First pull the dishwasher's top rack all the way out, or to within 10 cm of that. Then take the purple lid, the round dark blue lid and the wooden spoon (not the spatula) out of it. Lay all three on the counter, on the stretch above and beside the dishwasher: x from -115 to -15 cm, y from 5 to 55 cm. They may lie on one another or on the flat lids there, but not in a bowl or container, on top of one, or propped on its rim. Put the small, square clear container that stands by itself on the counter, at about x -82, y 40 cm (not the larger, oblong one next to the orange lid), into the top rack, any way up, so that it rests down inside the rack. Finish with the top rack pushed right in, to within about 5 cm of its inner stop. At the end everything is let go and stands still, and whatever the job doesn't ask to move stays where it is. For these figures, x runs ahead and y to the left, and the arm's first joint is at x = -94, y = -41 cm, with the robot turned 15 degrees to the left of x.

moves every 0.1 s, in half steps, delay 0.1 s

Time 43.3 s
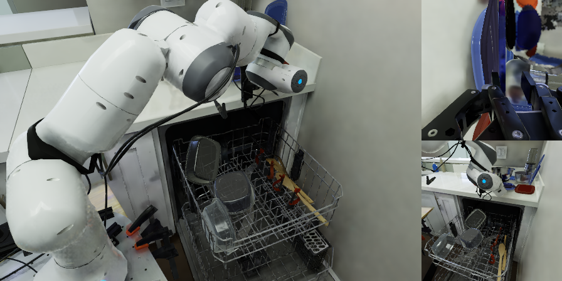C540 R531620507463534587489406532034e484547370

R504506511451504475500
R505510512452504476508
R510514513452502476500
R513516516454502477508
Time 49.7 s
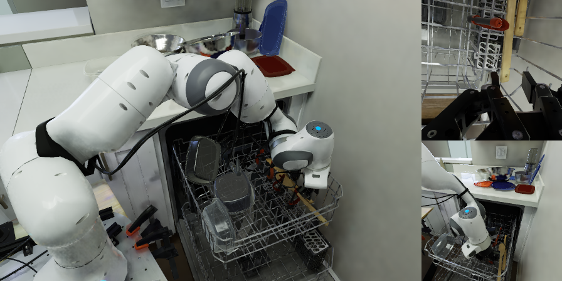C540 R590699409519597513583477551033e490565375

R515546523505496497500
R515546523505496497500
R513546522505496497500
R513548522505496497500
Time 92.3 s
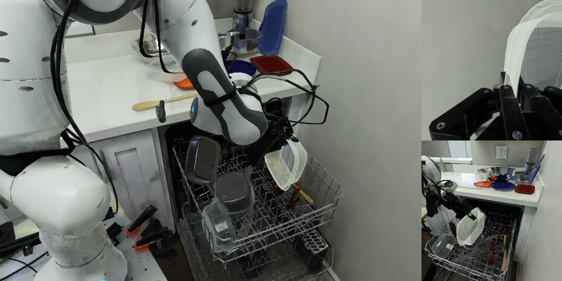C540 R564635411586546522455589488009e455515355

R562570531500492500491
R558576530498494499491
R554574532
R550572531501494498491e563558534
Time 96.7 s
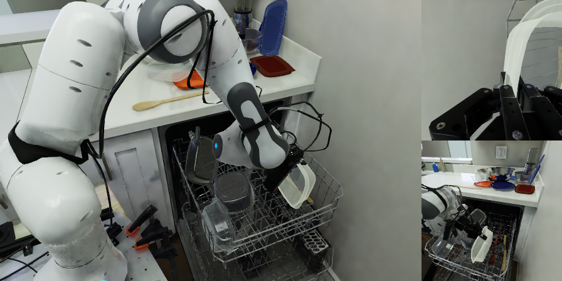C540 R576663414585546527456589486008e475534368

hold
R506522499498502499491
R511542499495502496491
R511558499495502496491
R513574500497504495491
R512582502
R512584505
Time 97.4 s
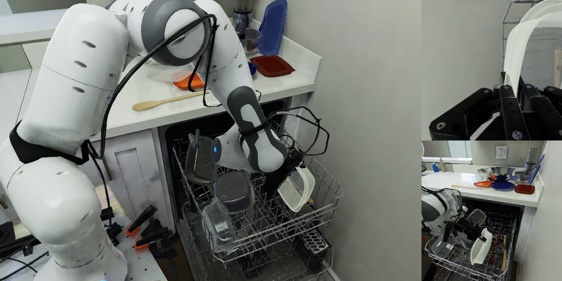C540 R576667413585545526457589484008e476536369

R510584506
R511582509
R511580509504504501491
R512580510505504504491
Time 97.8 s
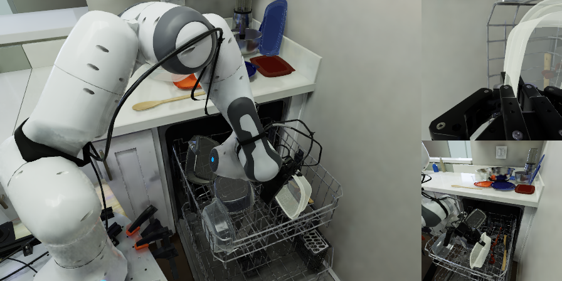C540 R575676412585545526458589482008e478541372

R515574510503504505491
R519570508505504507491
R521568510504504508491
R521570510504504511491
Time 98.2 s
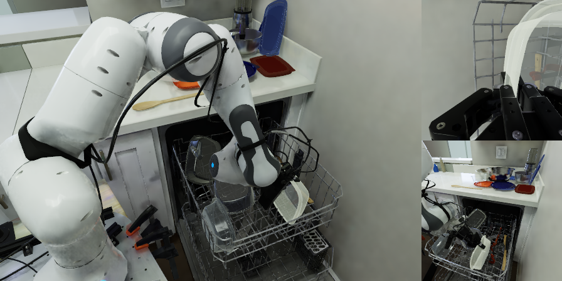C540 R574683412585547525457588481008e480546374

R520572507503504513491
R520572507501504514491
R522574505501504514491
R520574507501504514491
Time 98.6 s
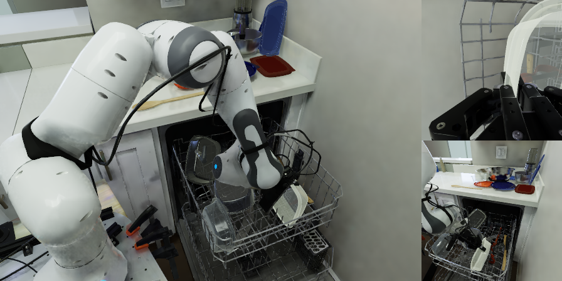C540 R575688412583551525453586480008e482550375

R520562507503504513491
R518552507504504508491
R516540506503504505491
R513534506503504505491
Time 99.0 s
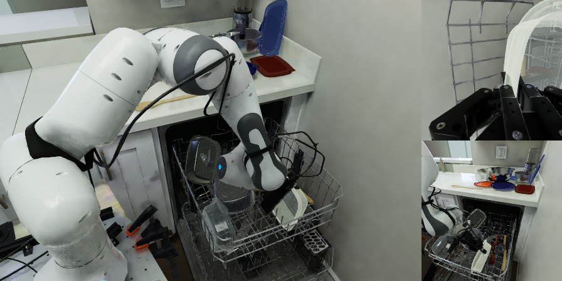C540 R576693413581554524450584479008e484553375

R512532505503504505527
R512532505502504504527
R513530503503504503527
R510524503502502501514
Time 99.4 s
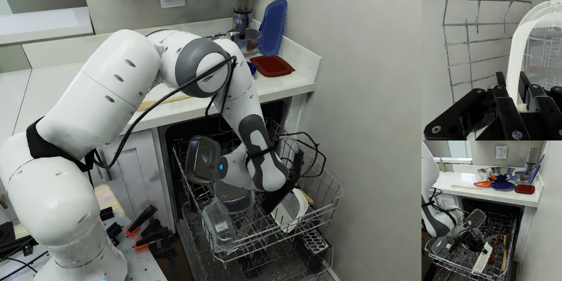C540 R576694413580555524449583480027e485554375

R506514502
R502504501
R499496502
R497490500
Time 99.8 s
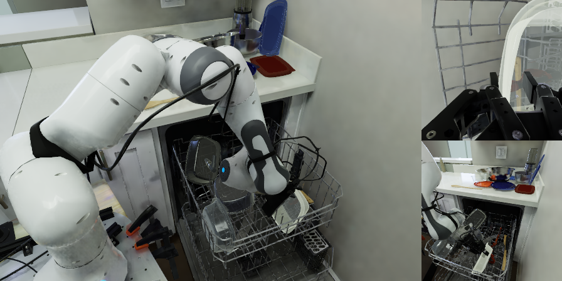C540 R578698413580555523448583480035e486558376

R497490500
R496492499
R496492499
R496492499
R474476491500506500500
R452460483500510500500
R434444473500520503500
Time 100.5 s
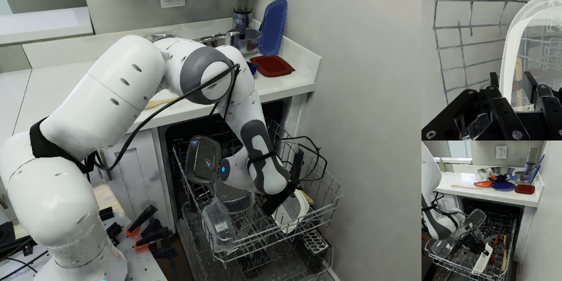C540 R577697413580556522447583482035e486557376

R424432463497526503500
R435424450496534505500
R446424439494540508500
R456428432494544510500
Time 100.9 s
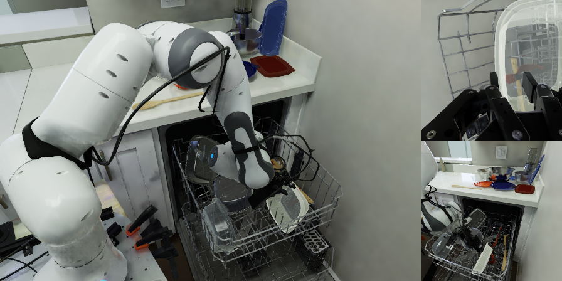C540 R569691410580559510442581493035e481549376

R461432428494544510500e463428472
R464436428493546512500e466432469
R464440425494546513500
R462444427496546517500
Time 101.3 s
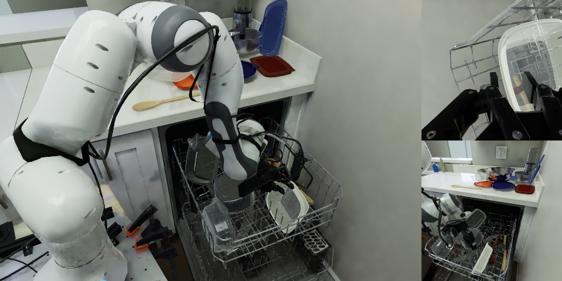C540 R564682403576564489437577509035e476540373

R465448426499544517500
R469460425505542522500
R472470424508540525500
R478484424514536530500
